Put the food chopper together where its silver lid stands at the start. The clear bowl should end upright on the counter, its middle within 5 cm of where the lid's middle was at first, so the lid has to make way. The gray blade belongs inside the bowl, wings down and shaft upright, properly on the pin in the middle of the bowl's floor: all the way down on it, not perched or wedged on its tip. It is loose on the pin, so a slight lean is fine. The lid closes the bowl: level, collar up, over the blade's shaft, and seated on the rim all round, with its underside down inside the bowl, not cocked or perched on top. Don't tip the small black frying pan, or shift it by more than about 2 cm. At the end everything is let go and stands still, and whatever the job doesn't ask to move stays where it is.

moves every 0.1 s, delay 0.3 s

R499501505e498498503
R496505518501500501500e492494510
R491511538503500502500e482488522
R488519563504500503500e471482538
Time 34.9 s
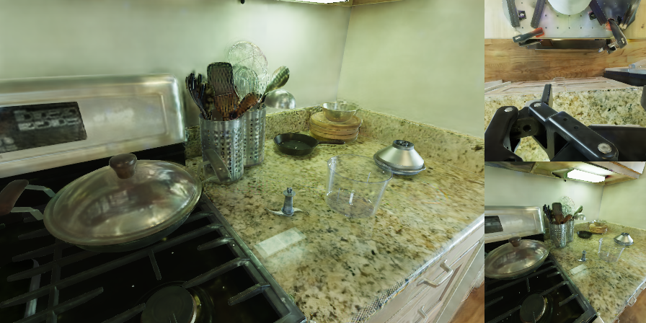C528 R606504321511596473411497455088e654440236

R488528587505500504500e461477555
R491538607506500504500e453476573
R495549622506499503500e450480589
R502560630507498503500e452487602
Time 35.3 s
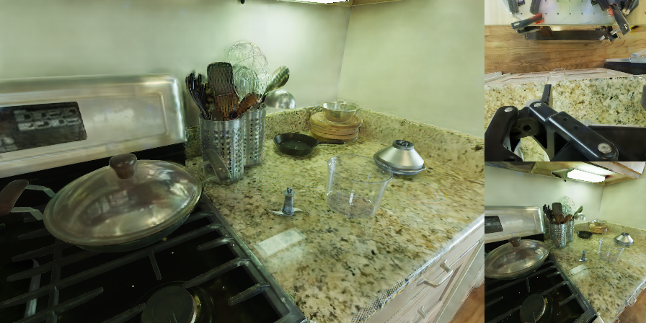C528 R603508330508597477411497455088e651438241

R503546596504498501500e465493581
R509553596504498501500e470501584
R515559599506497501500e475510586
R524569607509497502500e479518592
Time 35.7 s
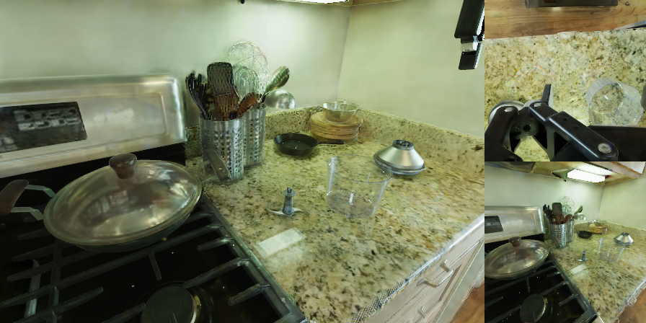C528 R602525366503599485410496456088e639433263

R533579605509497501500e484525595
R537582595507497501500e490531591
R535575580506497501500e496533581
R527561563505497501500e500531564
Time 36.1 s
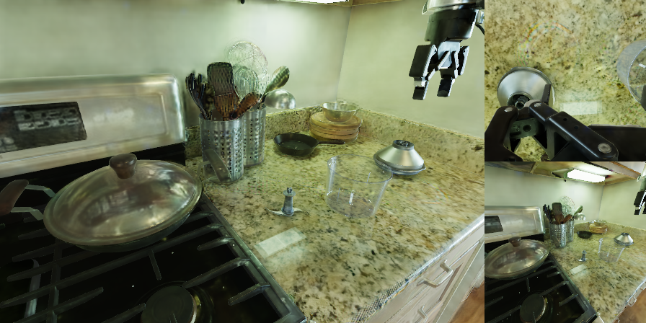C528 R607544392501600493411497455088e632435286

R516539545504498501500e501523544
R506518529503498500500e501514524
R499503518503498500500
R497495512502498500500
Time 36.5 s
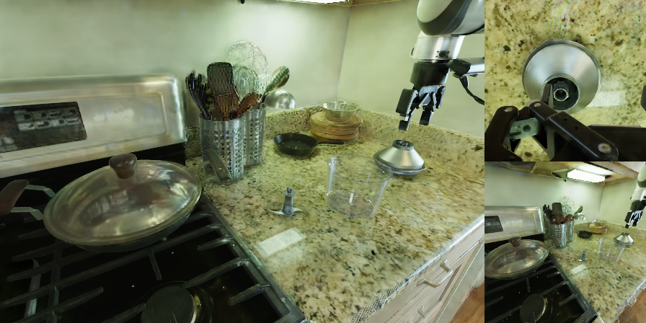C528 R617564409500600497411499454088e630442305

R499493509
R501495507
R502496505
R502497504
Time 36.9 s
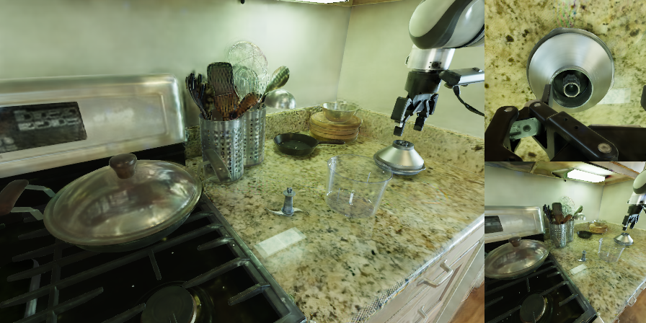C528 R617568414500600499411499454088e630445310

R502498502
hold
hold
hold
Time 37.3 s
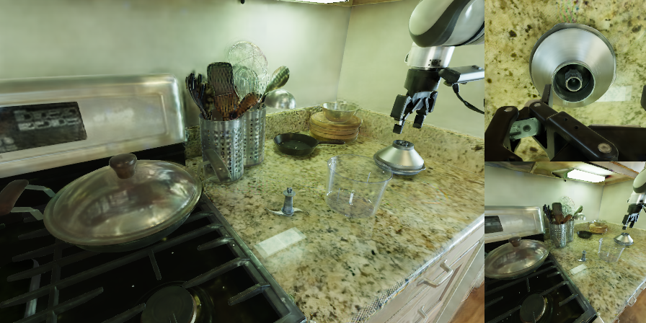C528 R618566415500600500412500453088e631445310

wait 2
R505507506
R510512513
R511512513
R509517513
R505519510
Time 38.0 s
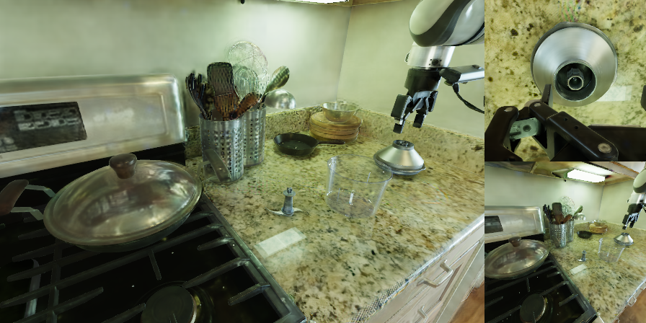C528 R619567416500600500412500453088e631446311

R502520508
R501516507
R500513507
R500511506
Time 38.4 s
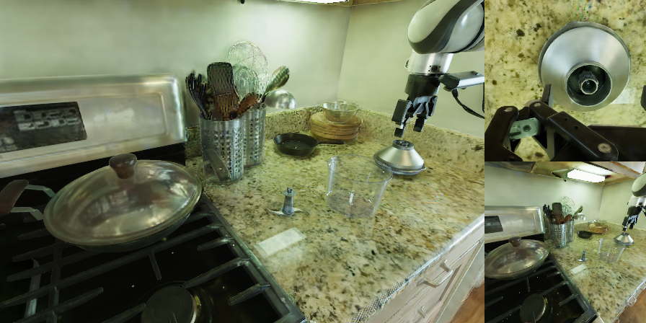C528 R621571417501600498412500453088e631448314

R500510506
R500510505
R500511505
R500511505
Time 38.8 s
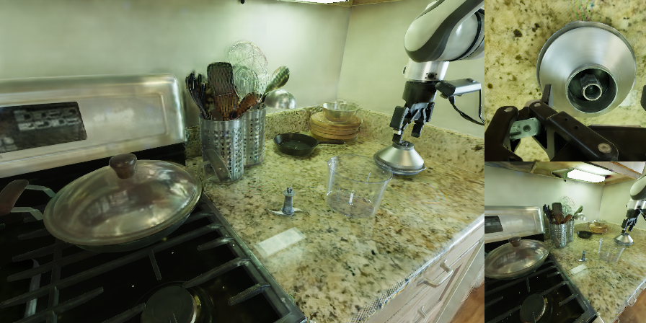C528 R621575418501600498412499453088e631450317

R500508505
R501505504
R501502504
R500501504
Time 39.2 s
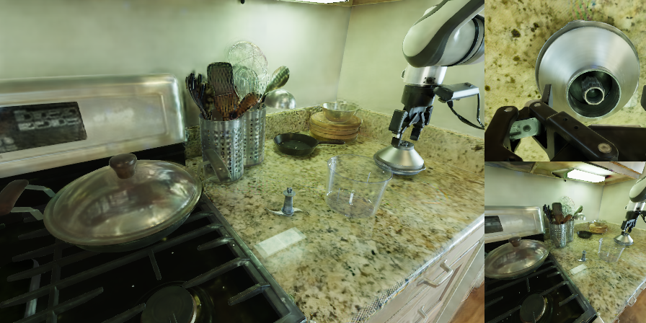C528 R621578418501600498412499453088e631451318

R500501504
R500501504
R500501503
R501501502
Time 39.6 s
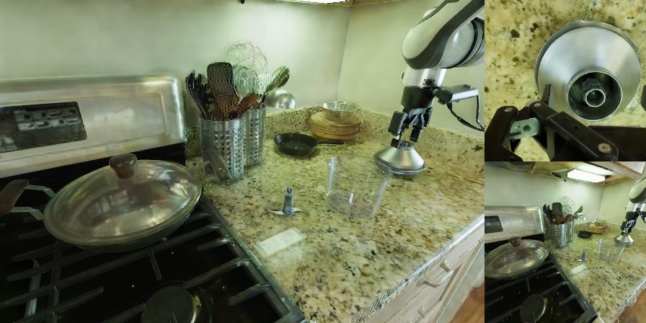C528 R621579418501600498412499452088e631451318

hold
hold
hold
hold
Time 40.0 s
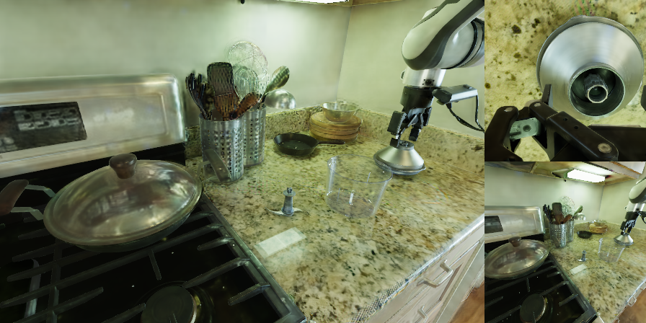C528 R621579419500600499412500453088e631451318

hold
R498500499
R498500499
hold
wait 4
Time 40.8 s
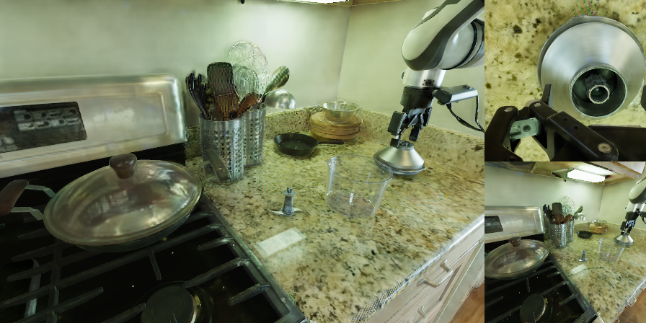C528 R621579419501600499412500452088e631451319

R500500499500500501460
R500500499500500501460
R500500499500500500460
R501500499500500500460
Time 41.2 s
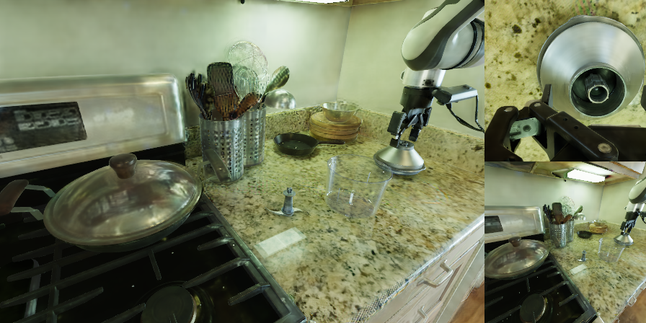C528 R621579419500600499412500453088e631451319

R501500499500500500460
R501500499500500500460
R501500499500500500460
R501500499500500500460
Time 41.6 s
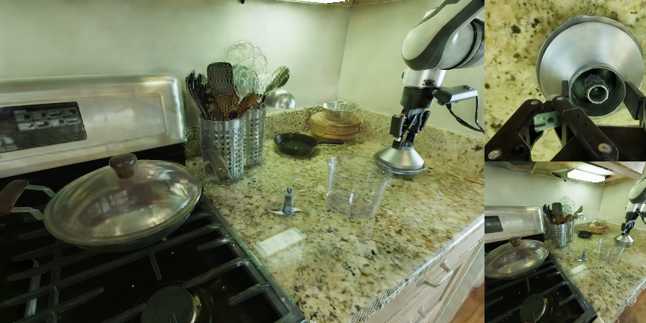C528 R621579419500600499412500453057e631451319

R501500499500500500460
hold
hold
hold
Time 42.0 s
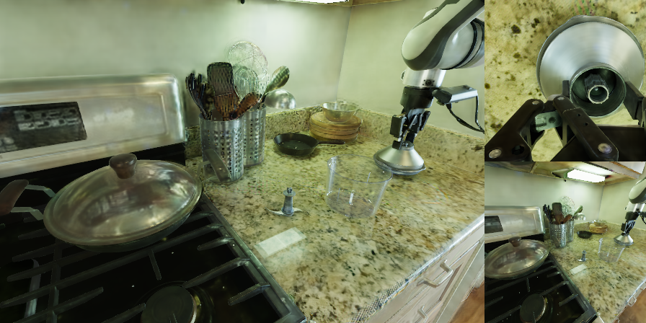C528 R621579419500600499412500453056e631451318

hold
R501485496
R501471492
R502468478
R503468463
R504473454
R504479447
R504484445
R504487448
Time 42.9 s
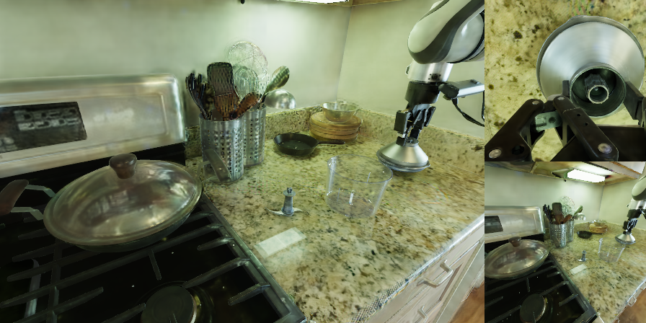C528 R622574414500600500412500453056e631446312

R504489448
R504489448
R503488451
R503492455
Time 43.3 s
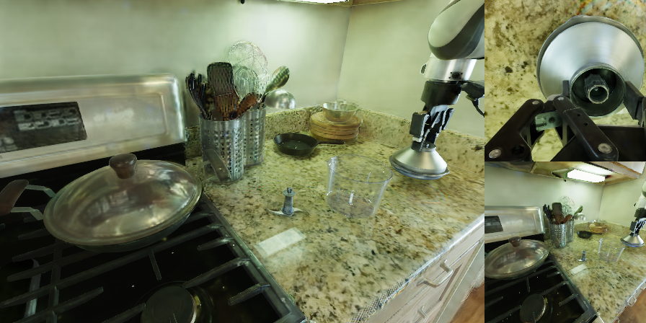C528 R623573401500600498412499453056e632441303

R502495462
R501498469
R500499476
R499496486
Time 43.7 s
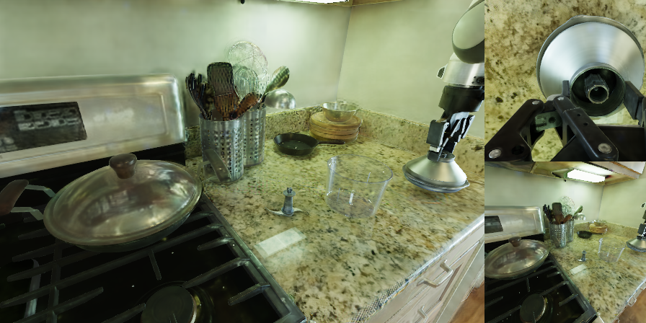C528 R625573385500600498412499453056e633437293

R498497494
R498498500
R497500503
R497501503
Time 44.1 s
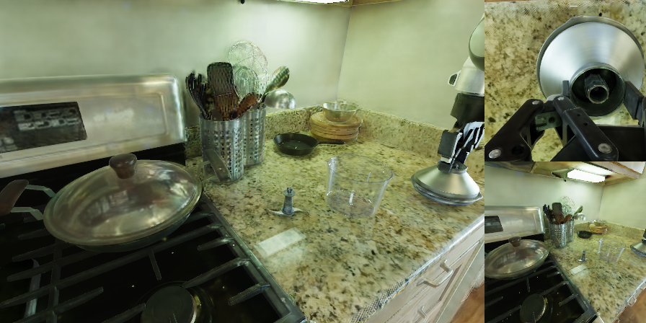C528 R625576378500600498412499453056e634435289

R497503504
R497504505
R497505506
R497503507
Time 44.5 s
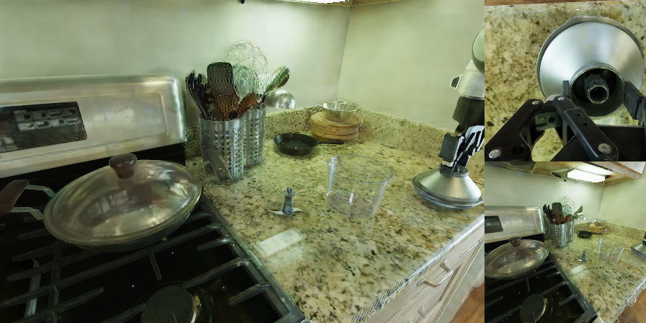C528 R626577377500600499412499453056e634435289

R497501507
R497499507
R497499507
R497499507
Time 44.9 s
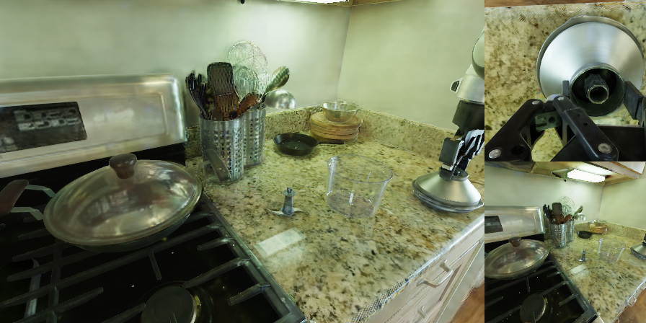C528 R626579377500600499412500453056e634435290

R497499507
R497499507
R497499506
R497499506
R498499504
R499499503
hold
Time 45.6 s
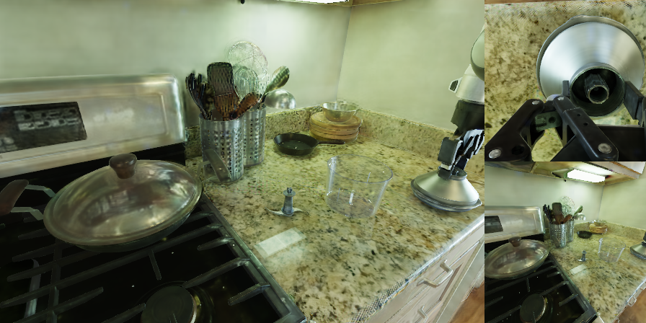C528 R625579378500600500412500453056e634436291

hold
R500499498
R500499498
R500499498
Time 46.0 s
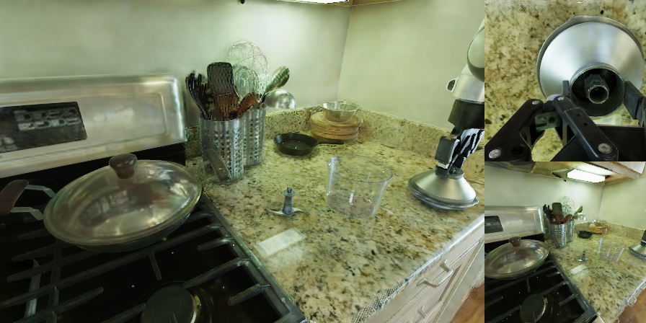C528 R625579379500600500412500452056e634436291

R500499498
R500499498
R500499498
R500499498
R500499498500500500517
R501499498500500500517
R501499498500500500517
R501498498500500500511
R500482498
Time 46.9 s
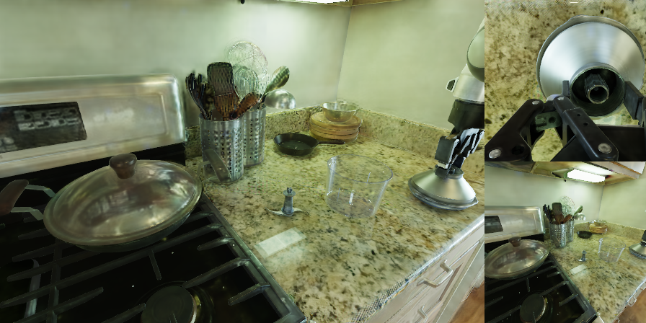C528 R625579379500600500412500452062e634436291

R499465498
R486460496
R473461495502500499500
R465470492
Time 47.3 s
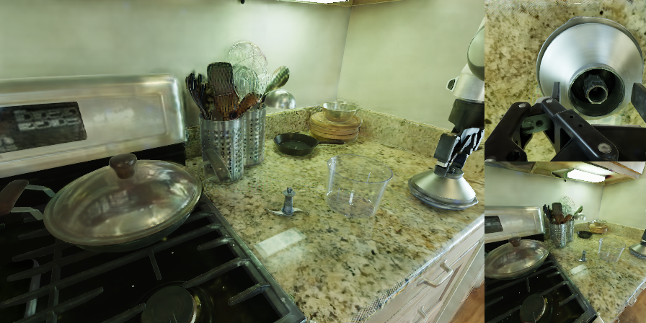C528 R625577379500600499412499452073e634435289

R458483490501501497500
R457493489501501497500
R456499490501501496500
R456502491501501496500
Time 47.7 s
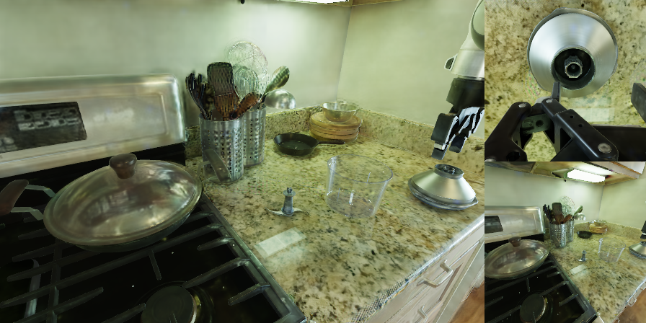C528 R615566378500600501412500452073e633433282

R456502491501501496500
R455502493502501497500
R454502495502501497500
R454502496501501497500
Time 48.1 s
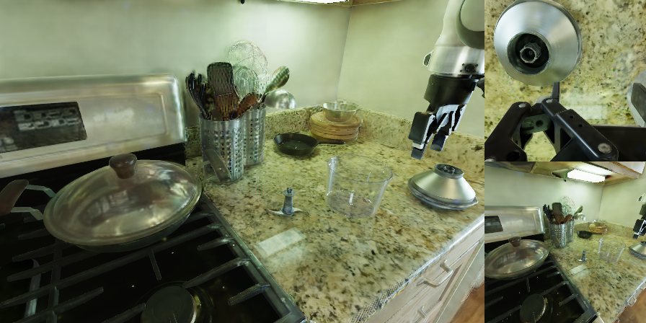C528 R601565374503600502412504452073e631433279

R453504497501501497500
R452505497501501497500
R451506498501501497500
R451507498500501497500
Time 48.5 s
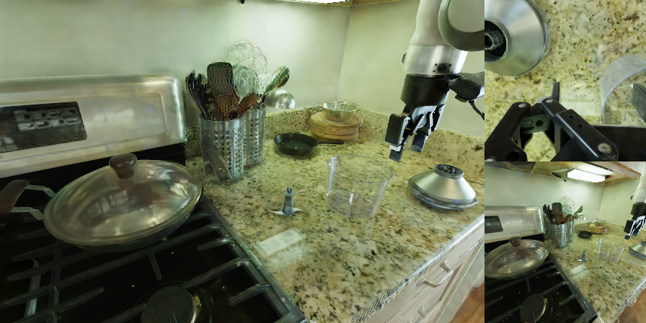C528 R587564370506600504412507452073e628433279

R450507498500501497500
R452507498500501497500
R456507499500501497500
R463507500
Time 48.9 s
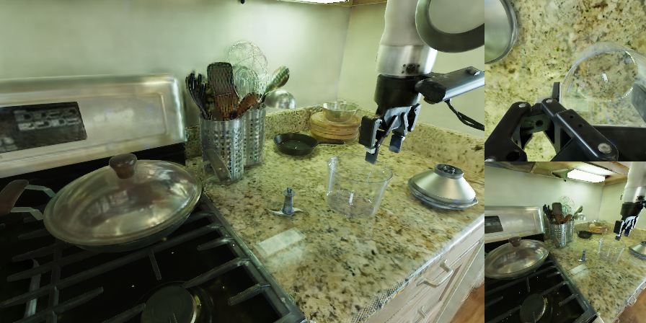C528 R573564368508599506413510452073e625434282

R470507502
R475507503500501498500
R479507503
R482507503
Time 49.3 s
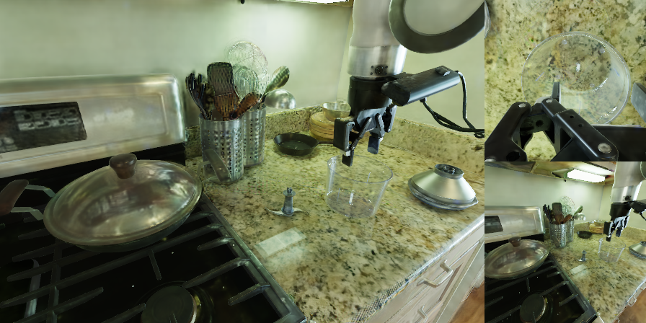C528 R562563366510599507413512453073e622435285

R484507502
R486507502
R486507502499500498500
R486507502
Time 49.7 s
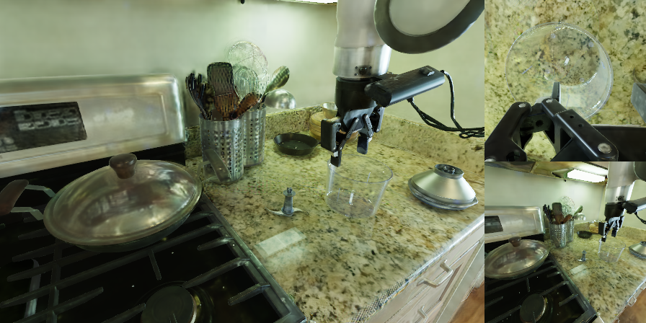C528 R557563365511599507413514453073e620436287

R487507502
R490507502
R493508503
R495507503
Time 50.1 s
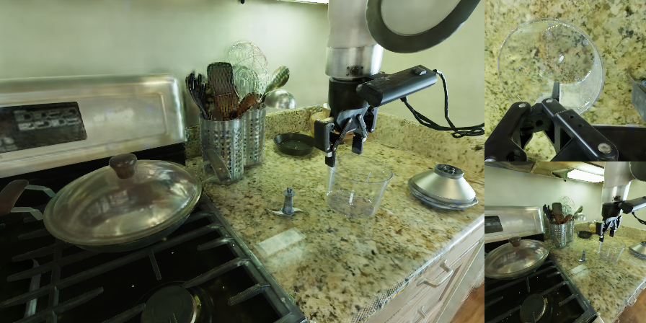C528 R554563365512599507413514453073e619437288

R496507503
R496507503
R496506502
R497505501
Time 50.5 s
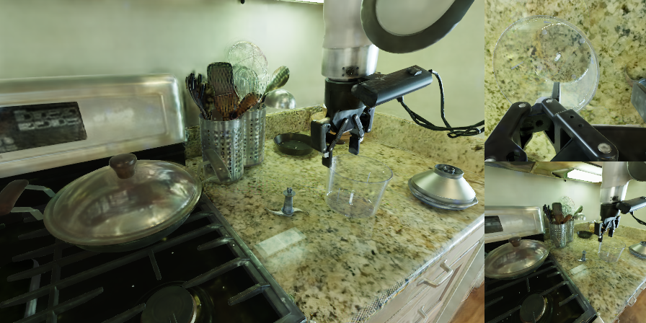C528 R553564365513599507413515453073e618437289

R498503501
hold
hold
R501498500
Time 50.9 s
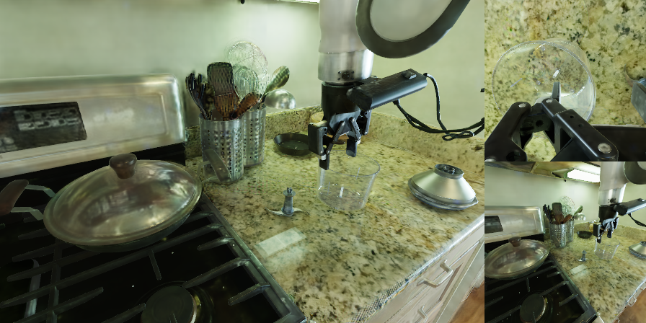C528 R552566366513599506413515453073e618438291

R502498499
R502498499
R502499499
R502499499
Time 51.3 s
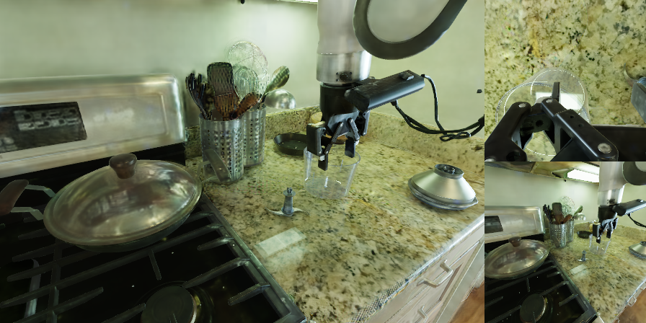C528 R552566366513599506413515453073e617438292

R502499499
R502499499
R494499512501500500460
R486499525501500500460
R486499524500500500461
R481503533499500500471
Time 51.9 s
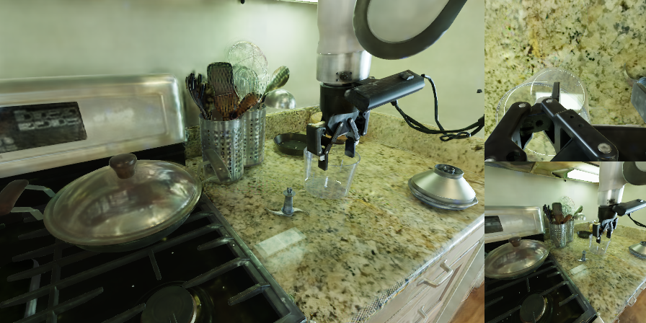C528 R552565366513599506413515453071e617439292

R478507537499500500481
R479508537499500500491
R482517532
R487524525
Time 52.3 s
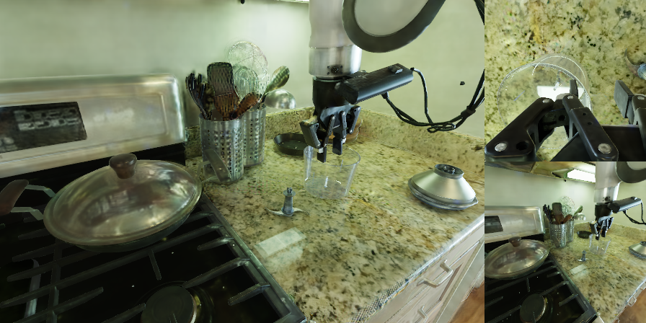C528 R548563373513599508413516453032e616441296

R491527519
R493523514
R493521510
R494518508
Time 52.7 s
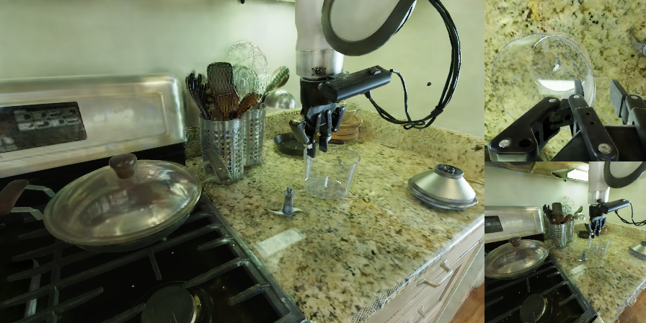C528 R545566379513599508413515453032e613444302

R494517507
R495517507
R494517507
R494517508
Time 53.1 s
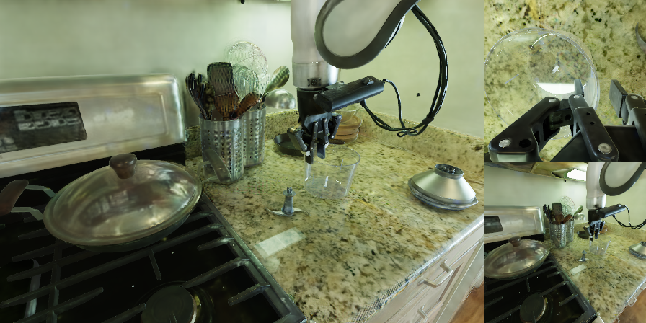C528 R545571381515599506413516453032e611447306

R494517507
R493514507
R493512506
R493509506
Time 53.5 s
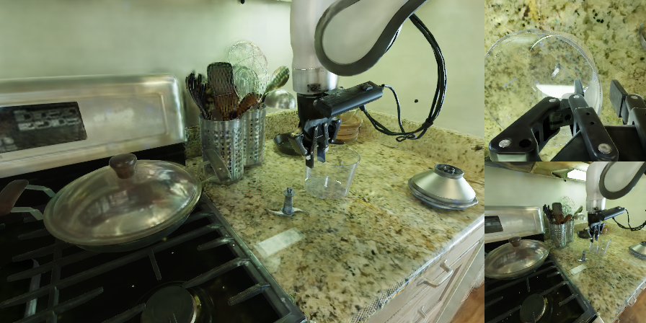C528 R546573381515599506413516453032e611447307

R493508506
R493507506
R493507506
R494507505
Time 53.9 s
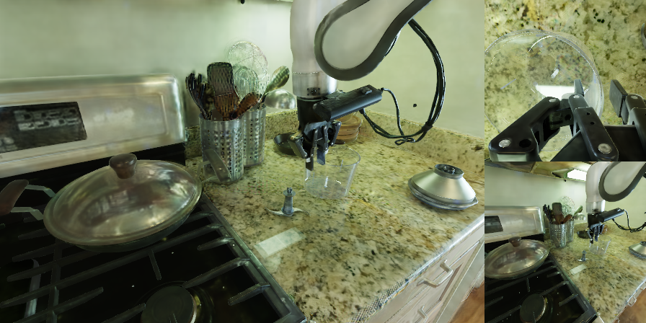C528 R546574381515599505413516453032e611448307

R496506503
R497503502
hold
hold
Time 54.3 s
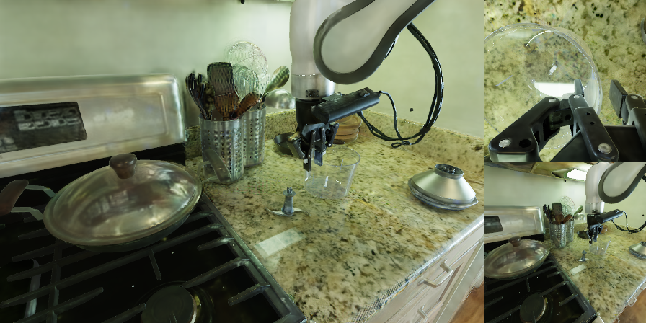C528 R544576382514599507413515453032e610449308

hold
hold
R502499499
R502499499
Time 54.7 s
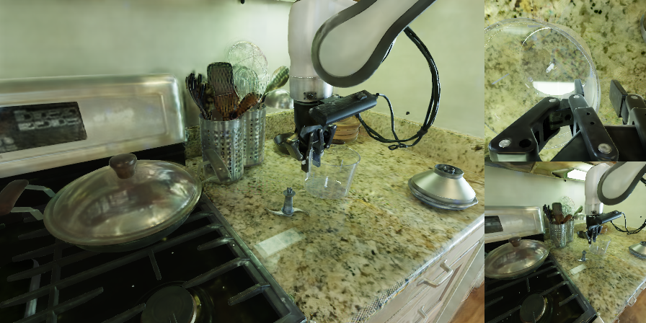C528 R544576383513599507413515453032e609449309

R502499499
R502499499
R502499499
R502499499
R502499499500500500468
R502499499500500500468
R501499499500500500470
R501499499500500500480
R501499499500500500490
